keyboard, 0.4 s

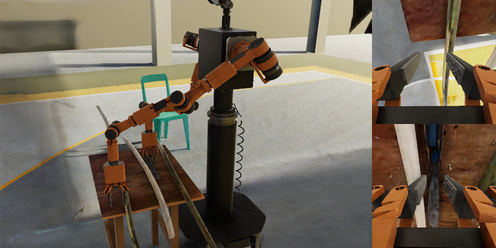R -211 890 1783, 0 100 -1, 94 1 35, 35. L -302 830 1267, 0 100 -1, 97 0 26, 51. Base. Camera 911, 0 34 94, 100 0 0

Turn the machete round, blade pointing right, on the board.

R> f5 w1 x35 L> z2
